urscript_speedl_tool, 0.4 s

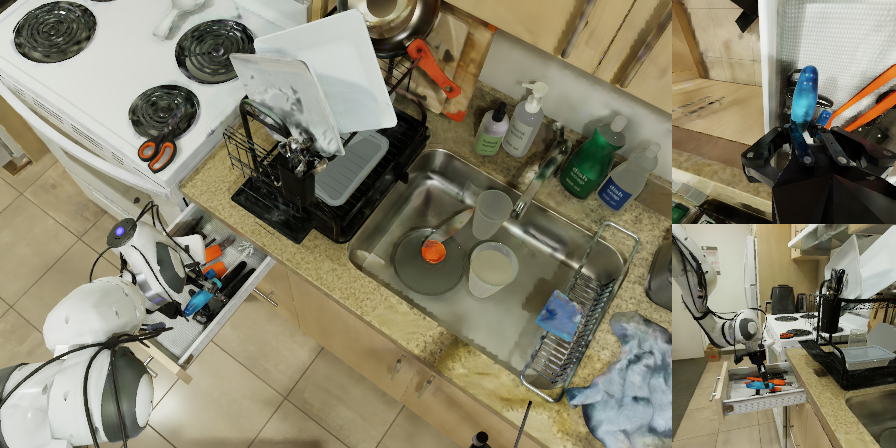R -322 1346 488, 30 95 1, -82 25 52, 23. Camera 1273, -1 90 44, 100 1 0

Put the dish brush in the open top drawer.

speedl(in_tool([-0.002, -0.004, -0.016, 0.00, 0.00, 0.00]), a=5)
rq_move(133)
